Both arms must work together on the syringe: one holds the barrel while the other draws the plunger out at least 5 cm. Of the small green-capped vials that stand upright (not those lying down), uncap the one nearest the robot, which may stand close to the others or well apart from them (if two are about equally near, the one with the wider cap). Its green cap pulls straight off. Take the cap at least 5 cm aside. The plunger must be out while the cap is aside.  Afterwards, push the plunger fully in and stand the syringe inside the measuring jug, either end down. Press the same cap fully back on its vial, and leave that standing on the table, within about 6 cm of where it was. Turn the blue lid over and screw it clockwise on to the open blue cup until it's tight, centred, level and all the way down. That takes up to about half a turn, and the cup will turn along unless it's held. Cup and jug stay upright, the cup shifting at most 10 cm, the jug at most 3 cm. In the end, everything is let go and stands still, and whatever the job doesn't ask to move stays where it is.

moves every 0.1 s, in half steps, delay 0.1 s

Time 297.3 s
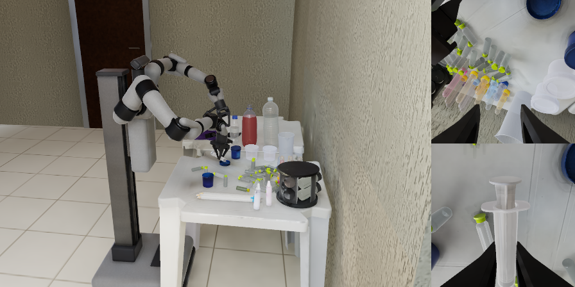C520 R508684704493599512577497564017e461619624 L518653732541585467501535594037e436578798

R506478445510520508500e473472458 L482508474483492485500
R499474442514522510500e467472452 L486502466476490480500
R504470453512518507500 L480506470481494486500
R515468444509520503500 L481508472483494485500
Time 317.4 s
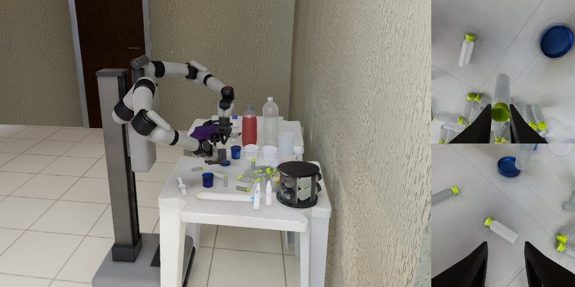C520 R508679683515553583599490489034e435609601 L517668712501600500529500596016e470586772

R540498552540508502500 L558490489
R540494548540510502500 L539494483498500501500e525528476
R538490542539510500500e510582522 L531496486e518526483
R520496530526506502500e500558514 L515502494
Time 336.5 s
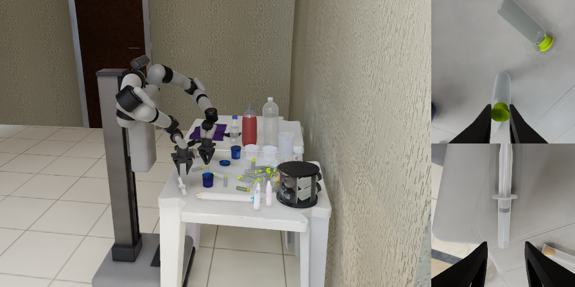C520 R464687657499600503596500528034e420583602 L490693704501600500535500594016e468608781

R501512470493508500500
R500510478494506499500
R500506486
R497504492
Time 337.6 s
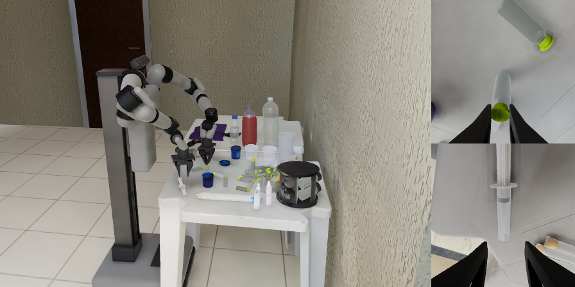C520 R465689653501600500597499524034e422585602 L490693704501600500535500594020e468608781

R494570495 L499500498500500500513
R494574502
R495548503
R499538506 L502480499
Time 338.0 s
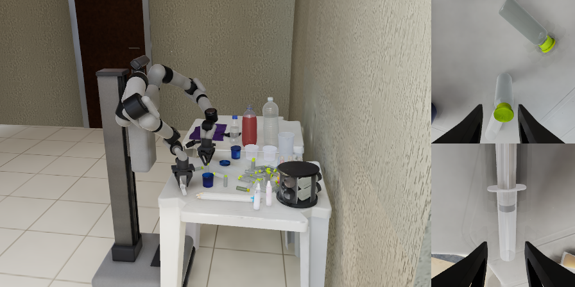C520 R463703651498600499597502523034e427592602 L490694704501600500535500594032e468607781

R505538504 L503462501
R503528505 L501452502
R502508506 L502454503
R500500500500500500500 L500500500
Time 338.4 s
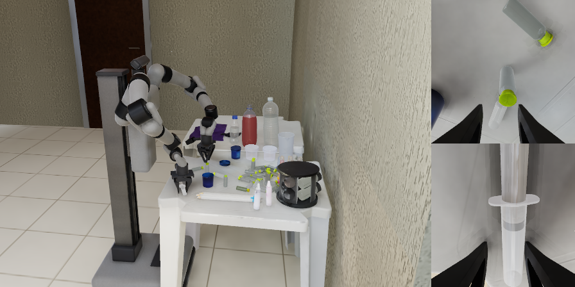C520 R463707651499600499597501523034e430596602 L490687703501600499535500594032e468605781

R500500500 L500500500
L496498501
R504498502 L500492500
R504498502 L499496503
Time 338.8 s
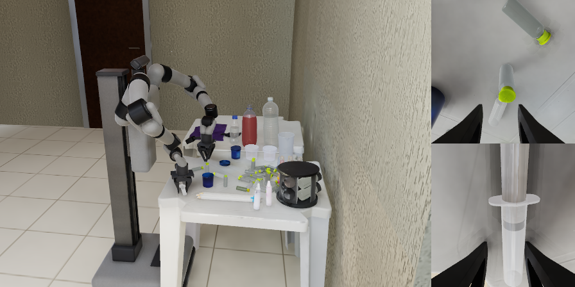C520 R463707651499600499597501523034e430596602 L490688703501600499535500594032e468604781

L499496503
L499496503
R502494503502500499500 L499482503
R505492504 L501472502
R505490507503498498500 L503470501
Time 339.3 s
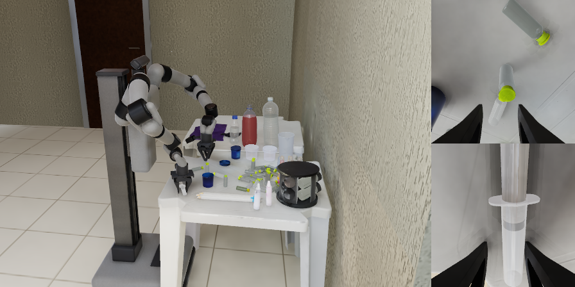C520 R463707651499600499597501523034e430596602 L490685703501600499535500594032e468603781

R505494507 L499482503
R505496504 L498486504
R506496505 L499484503
R507496507 L501482502
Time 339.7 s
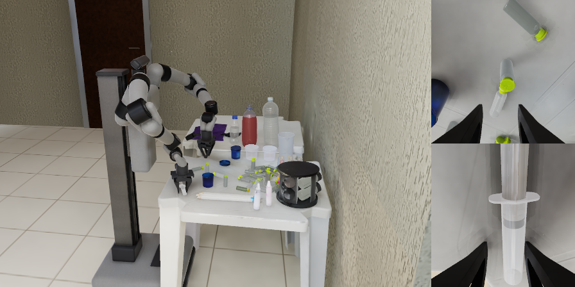C520 R463707651499600499597501523034e429595602 L490682703501600499535500594032e468601781

R508498509 L501482502
R510498508 L499482503
R507498507 L499484503
R505496507 L499490503
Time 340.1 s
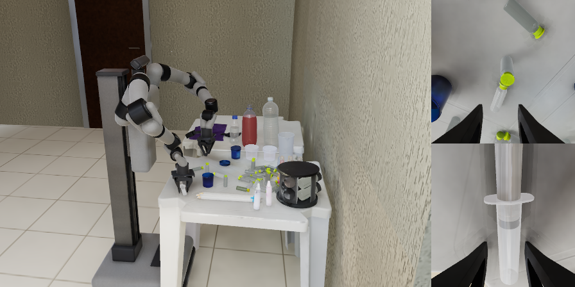C520 R464707652500600500597500523034e430595602 L491679702501600499535500594032e467600781

R503496508 L499496503
R503498505 L499498503
R502498503 L499498503
L499496503
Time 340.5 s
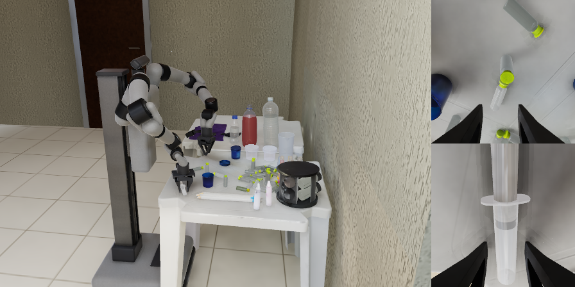C520 R464707652500600500597500524034e430595602 L490679703501600499535500594032e467599781

hold
hold
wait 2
R500500500500500500495
R500500500500500500495
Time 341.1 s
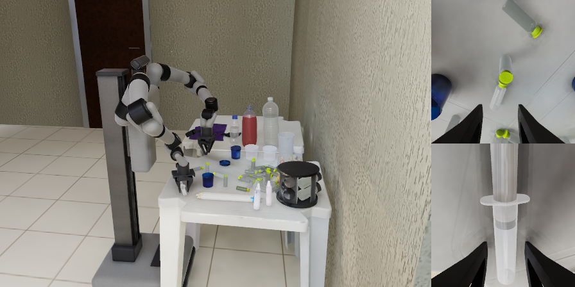C520 R464707652500600500597500524034e430595602 L490679703501600500535500594032e467599782

R500500500500500500495
R500500500500500500490
R500500500500500500495
R500500500500500500490
